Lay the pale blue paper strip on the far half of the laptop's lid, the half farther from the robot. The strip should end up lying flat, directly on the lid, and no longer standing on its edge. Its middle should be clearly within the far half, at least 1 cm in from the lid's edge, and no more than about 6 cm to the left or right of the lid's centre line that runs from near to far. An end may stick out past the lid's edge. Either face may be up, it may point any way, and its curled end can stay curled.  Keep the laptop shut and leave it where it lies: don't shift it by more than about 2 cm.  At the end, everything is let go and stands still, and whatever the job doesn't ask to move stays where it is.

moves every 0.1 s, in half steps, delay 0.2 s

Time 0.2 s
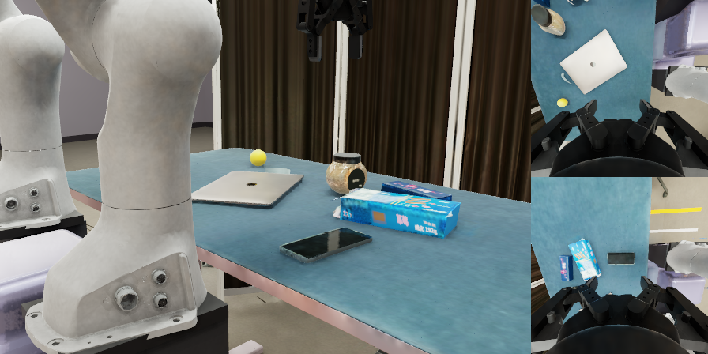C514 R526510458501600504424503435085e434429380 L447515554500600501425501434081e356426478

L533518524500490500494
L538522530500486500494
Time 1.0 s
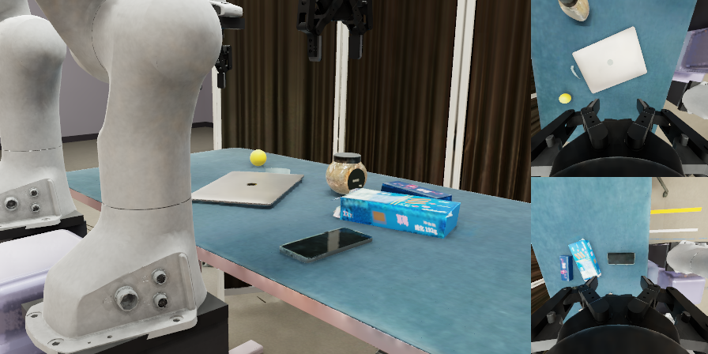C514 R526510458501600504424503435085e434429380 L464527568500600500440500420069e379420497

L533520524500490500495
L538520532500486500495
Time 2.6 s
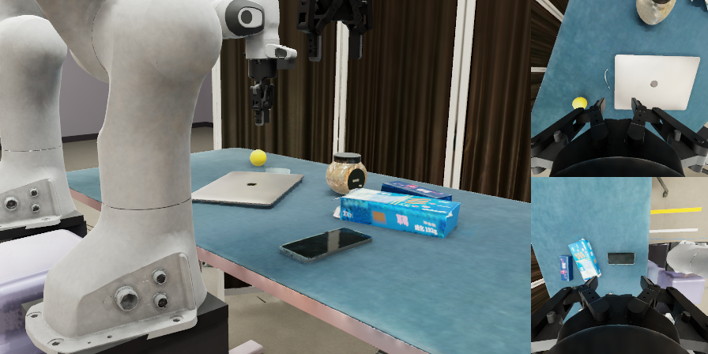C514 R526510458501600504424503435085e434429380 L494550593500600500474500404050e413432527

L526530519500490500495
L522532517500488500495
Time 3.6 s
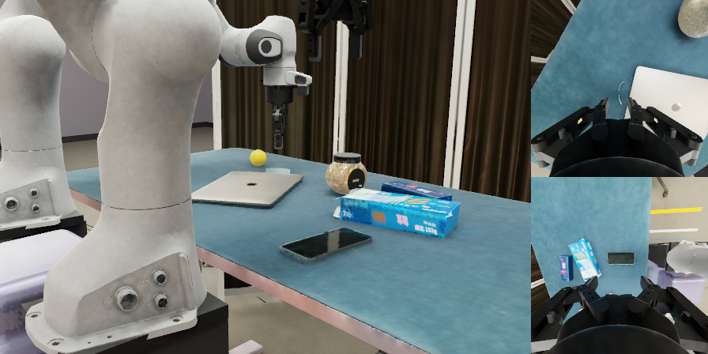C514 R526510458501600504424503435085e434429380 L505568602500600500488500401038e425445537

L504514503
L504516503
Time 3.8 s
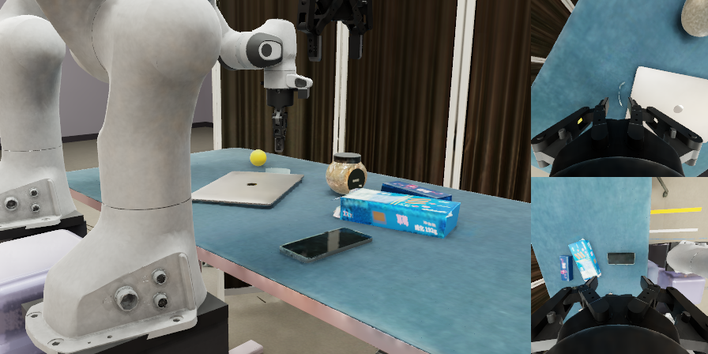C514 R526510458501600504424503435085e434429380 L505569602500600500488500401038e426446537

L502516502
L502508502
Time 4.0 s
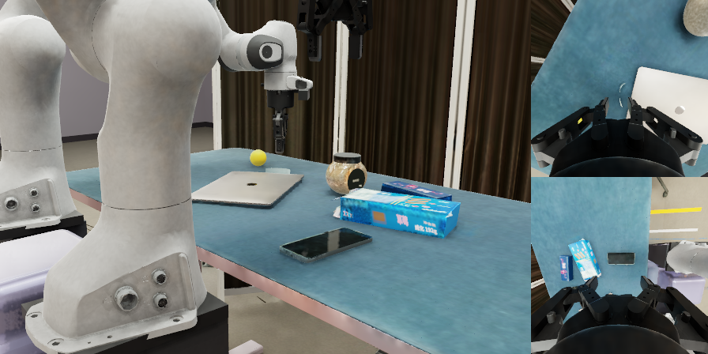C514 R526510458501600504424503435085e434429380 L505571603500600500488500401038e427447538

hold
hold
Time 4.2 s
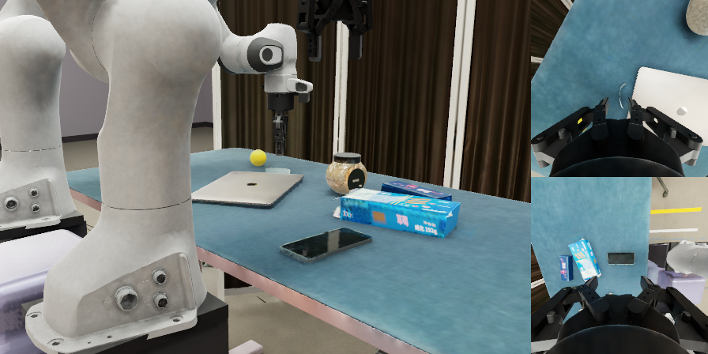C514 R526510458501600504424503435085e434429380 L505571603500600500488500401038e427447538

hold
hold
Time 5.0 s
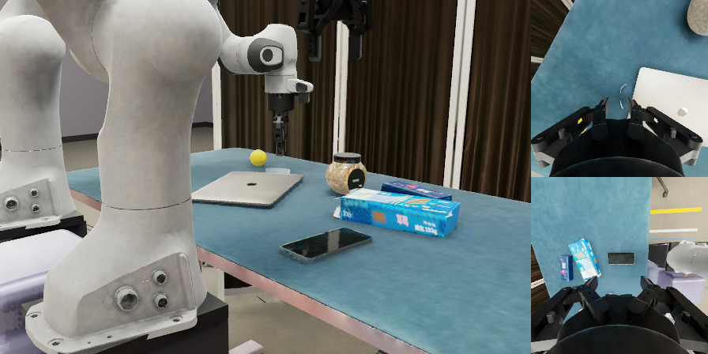C514 R526510458501600504424503435085e434429380 L505572603500600499488499401034e428448538

L496526497
L500516498
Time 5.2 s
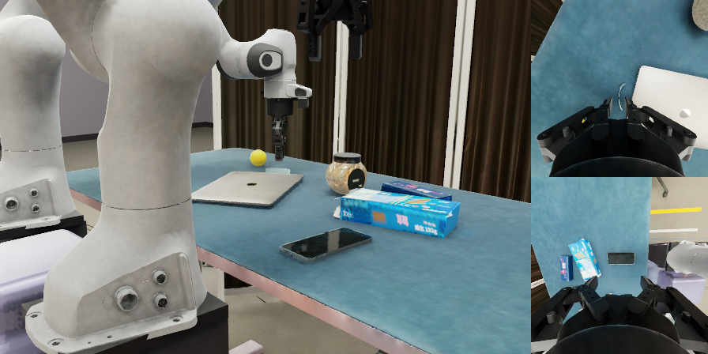C514 R526510458501600504424503435085e434429380 L504577602500600499489499401025e428449539

L500516502
L500518502
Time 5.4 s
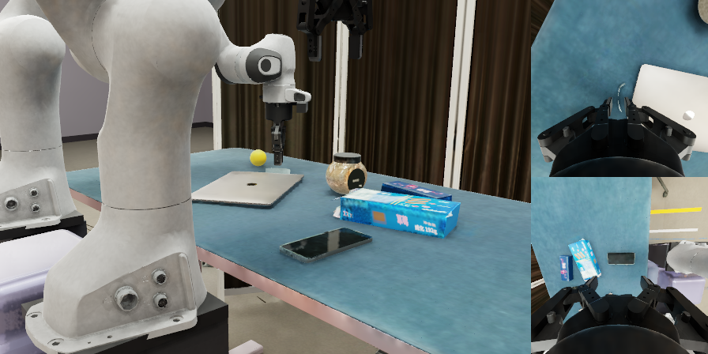C514 R526510458501600504424503435085e434429380 L504579602500600499489499401025e429450539

L500514500
L502512500
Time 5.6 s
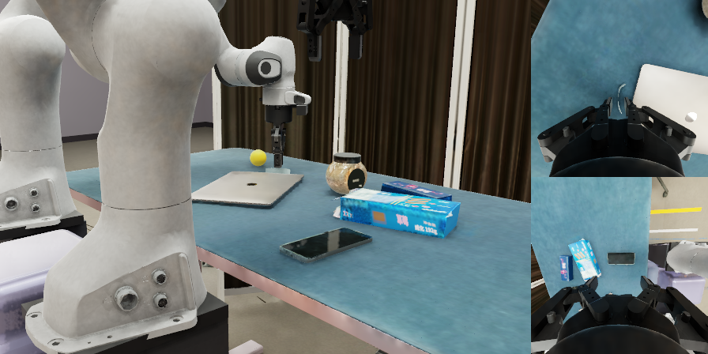C514 R526510458501600504424503435085e434429380 L504581602500600499489499401025e429451540

L502510500
L500508500
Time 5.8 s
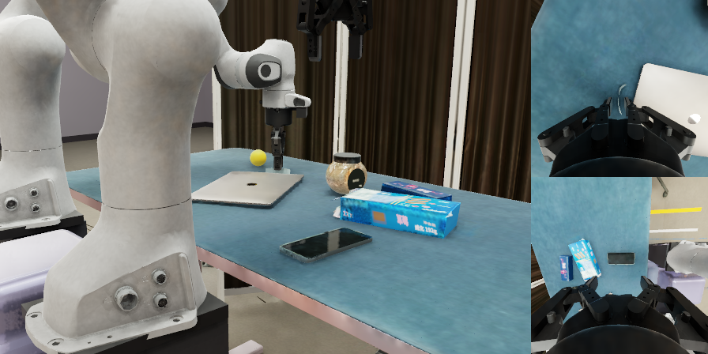C514 R526510458501600504424503435085e434429380 L504582602500600499489499401025e430452540

L500506500
L500502500500498500475
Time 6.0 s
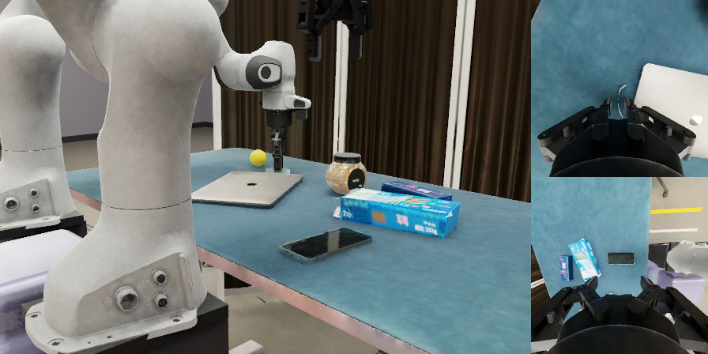C514 R526510458501600504424503435085e434429380 L504583602500600499489499401025e430452540

L500502500500498500475
L500502500500500500479
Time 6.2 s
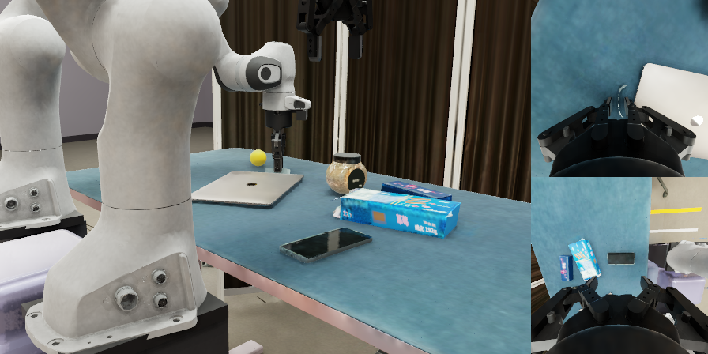C514 R526510458501600504424503435085e434429380 L504583602500600499489499401022e430452540

L502500500500500500487
hold
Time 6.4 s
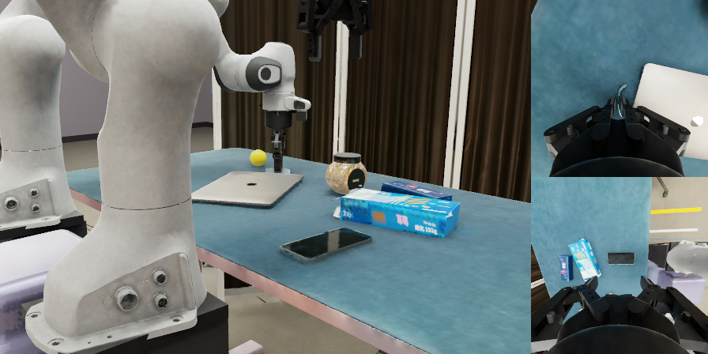C514 R526510458501600504424503435085e434429380 L504583602500600499489499401004e430453540

hold
hold
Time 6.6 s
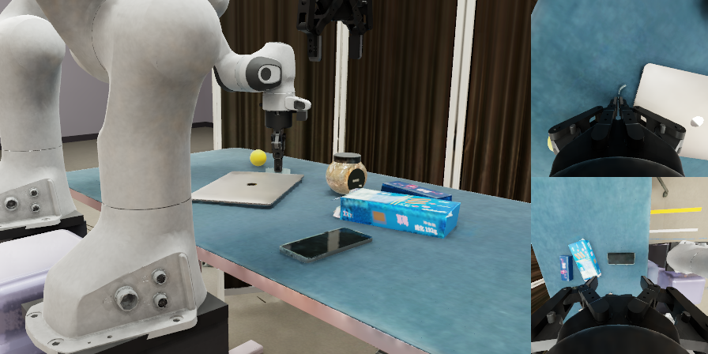C514 R526510458501600504424503435085e434429380 L504583602500600499489499401003e430453540

L495454493
L490408483
L490422483
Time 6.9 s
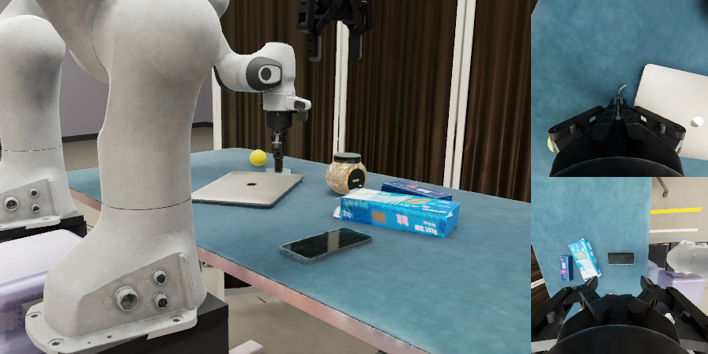C514 R526510458501600504424503435085e434429380 L504582602500600499489499401003e429451540

L493478491
L498526500
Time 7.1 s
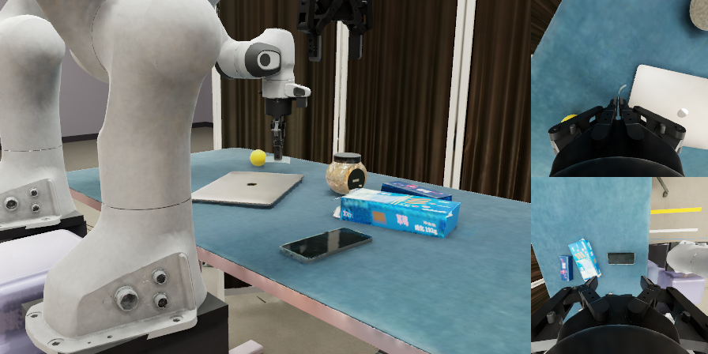C514 R526510458501600504424503435085e434429380 L503568600500600499489499401003e426446537

L502512502
L502484500
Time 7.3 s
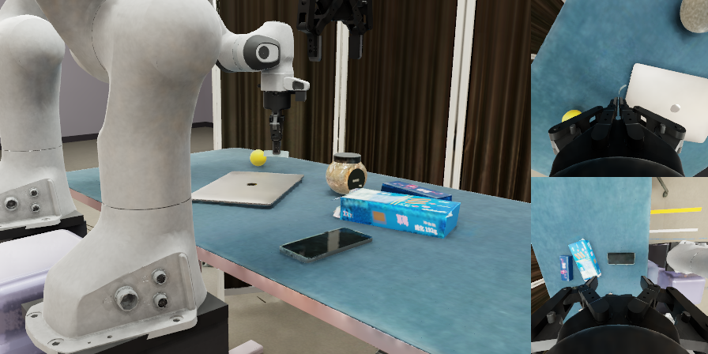C514 R526510458501600504424503435085e434429380 L503574600500600499489499401003e426446536

L498490498
L498508498
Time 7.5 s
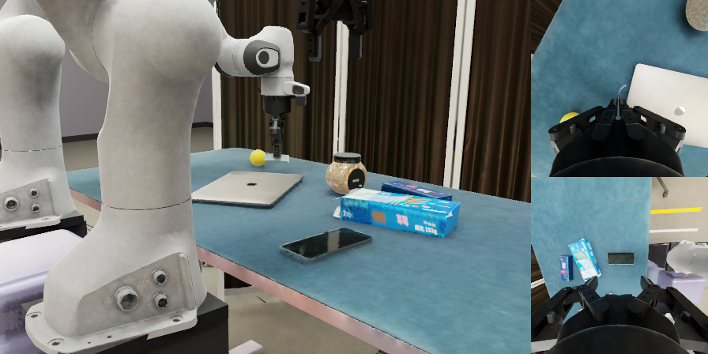C514 R526510458501600504424503435085e434429380 L503572600500600499489499401003e426446537

L500508500
hold
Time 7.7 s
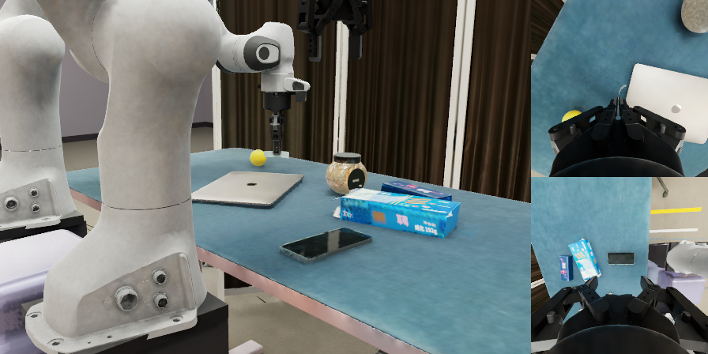C514 R526510458501600504424503435085e434429380 L503571600500600499489499401003e426445536

L500496500
hold
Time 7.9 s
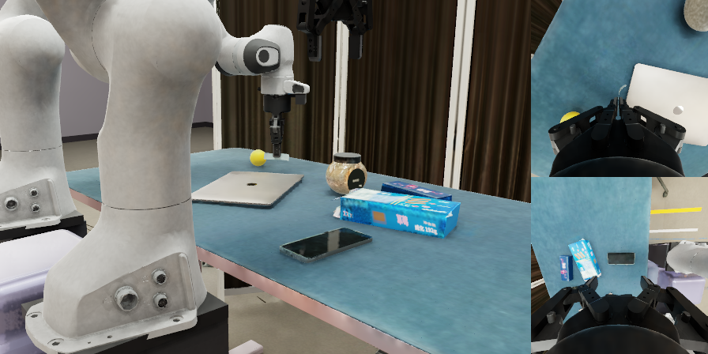C514 R526510458501600504424503435085e434429380 L503572600500600499489499401003e426446536

hold
hold
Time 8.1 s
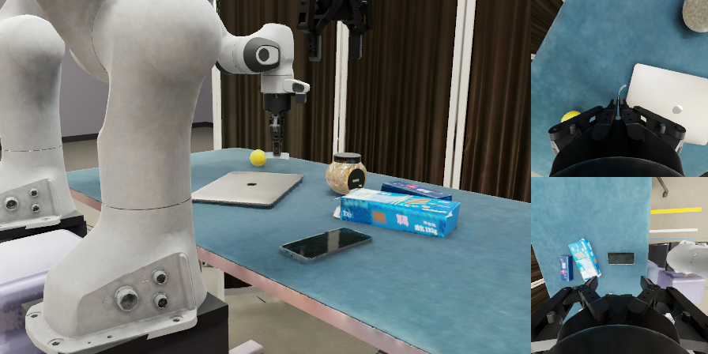C514 R526510458501600504424503435085e434429380 L503572600500600499489499401003e426446536

hold
L490494483486494500497
L481490464472490501497
L475486457466488502497
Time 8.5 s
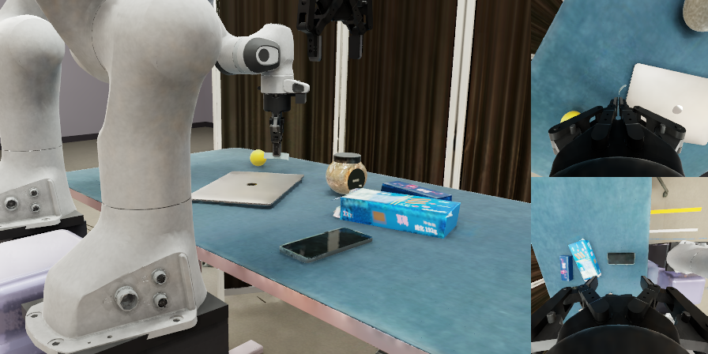C514 R526510458501600504424503435085e434429380 L502572598500600496492496400003e425445537

L477486459468488502497
L478496454468488500497
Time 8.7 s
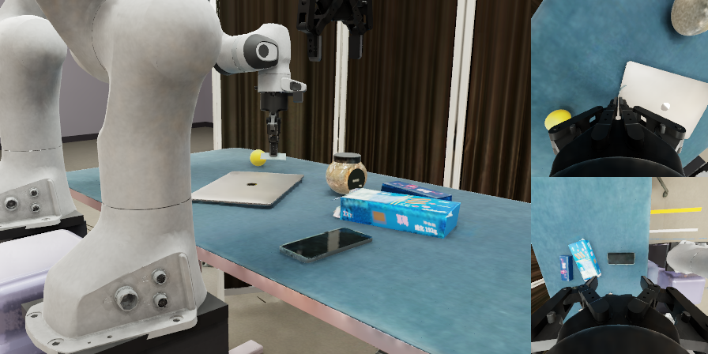C514 R526510458501600504424503435085e434429380 L499570594500599483496483402003e424445538

L477498457468488500497
L477506459468488498497
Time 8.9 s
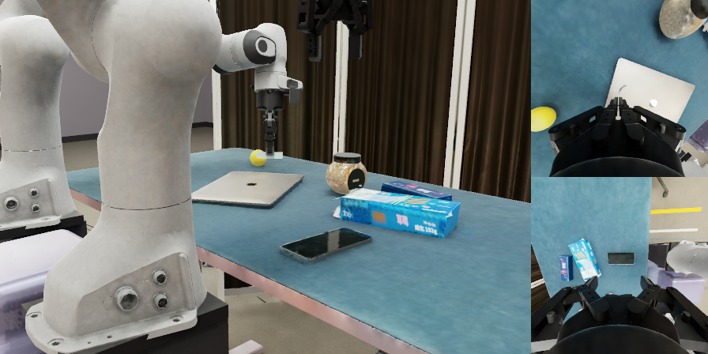C514 R526510458501600504424503435085e434429380 L497570589500596471501471404003e422445540

L479514458468488498497
L489512477482494498497
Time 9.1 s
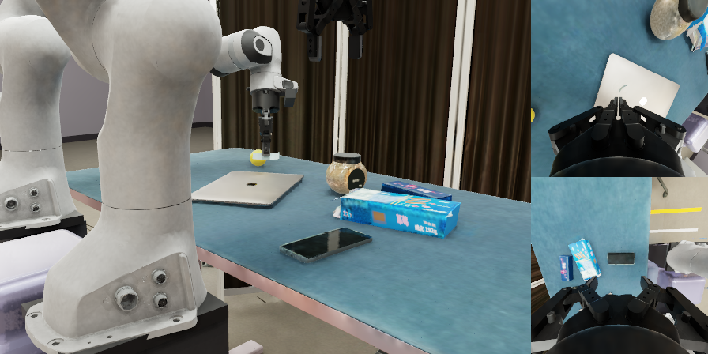C514 R526510458501600504424503435085e434429380 L494570585502591460505460409003e421445542

L494516487484494498497
L498516484482492498497
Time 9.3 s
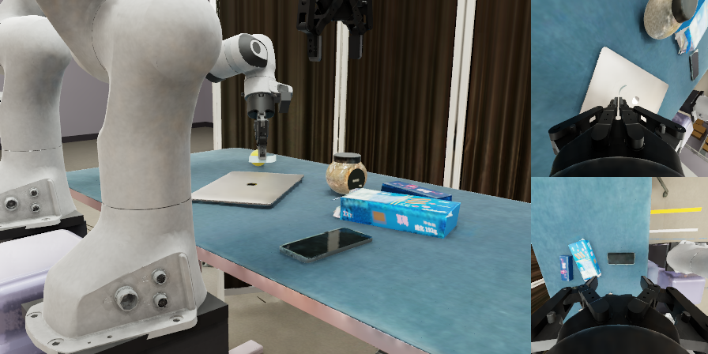C514 R526510458501600504424503435085e434429380 L492572582504588452508452413003e420446543

L490524485478492499497
L493516495490496499497
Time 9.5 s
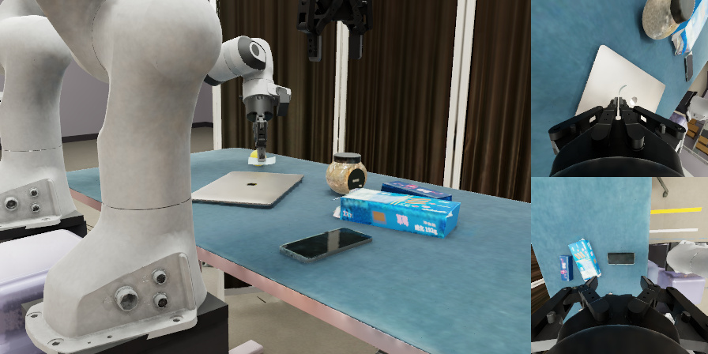C514 R526510458501600504424503435085e434429380 L492573580507584446510446417003e420448546

L502506496496498498497
L503508494498500500497
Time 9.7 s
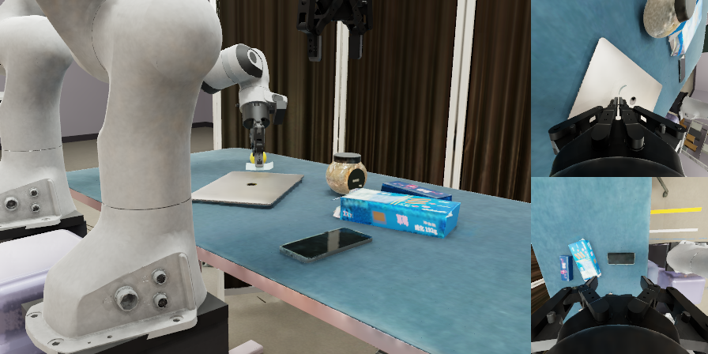C514 R526510458501600504424503435085e434429380 L491576579508581442511442420003e420450548

L500516496496498500497
L498518498496498500497
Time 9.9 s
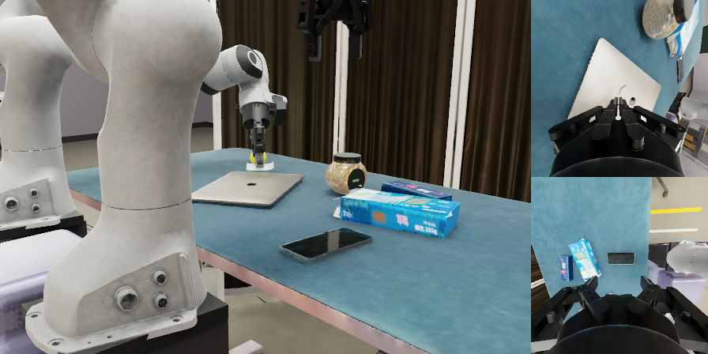C514 R526510458501600504424503435085e434429380 L492576579509581442511441420003e420451548

L500512500496498498497
L500512498
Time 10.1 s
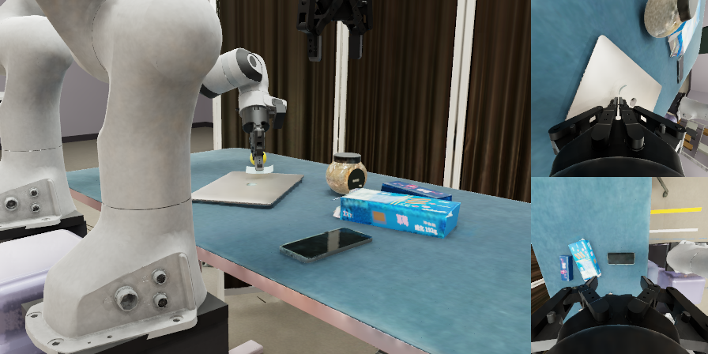C514 R526510458501600504424503435085e434429380 L491578578509580440512440421003e420452549

L500508498496500500497
L500504500
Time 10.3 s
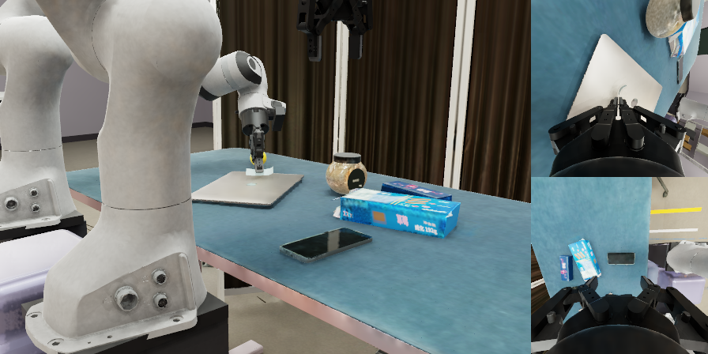C514 R526510458501600504424503435085e434429380 L491579578510579440512439422003e420453550

hold
hold
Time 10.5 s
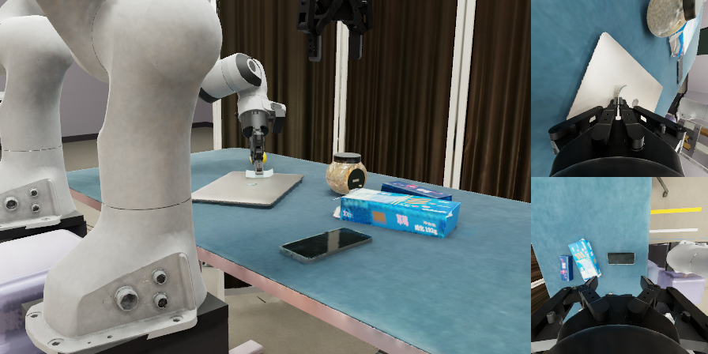C514 R526510458501600504424503435085e434429380 L491580578510578439512438422003e421453550

hold
hold
